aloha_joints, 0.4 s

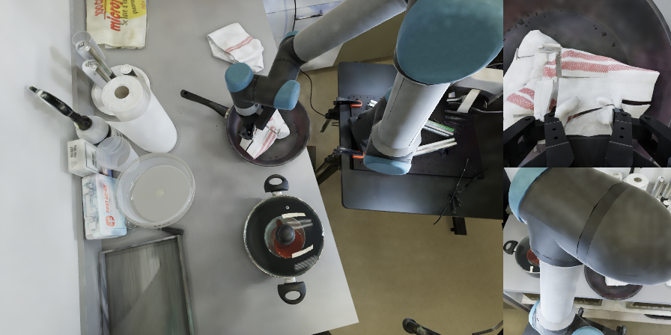R joints -214 -72 128 -134 -88 -170, 410 -107 60, -14 15 -98, 70 71 0, 48. Camera 523 262 919, -7 -27 -96, -97 24 1
[-3.741, -1.263, 2.232, -2.337, -1.534, -2.964, 0.56]

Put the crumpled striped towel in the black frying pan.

[-3.742, -1.263, 2.232, -2.337, -1.535, -2.964, 0.19]
